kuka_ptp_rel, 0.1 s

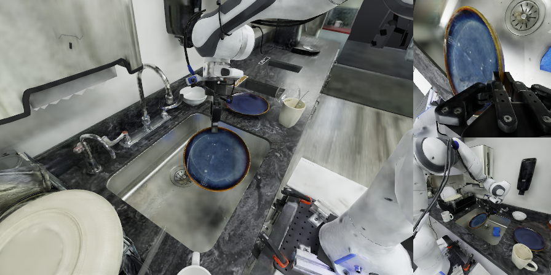R joints 0 15 -11 -114 20 106 118, 502 -26 98, -29 34 -89, 57 -69 -45, 13. Camera 206 450 533, 43 -63 -65, -80 -60 5

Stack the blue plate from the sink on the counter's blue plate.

PTP_REL {A1 -0.15, A2 1.35, A3 0.32, A4 3.25, A5 -1.73, A6 -2.62, A7 -2.82}
GRIP(0.2)
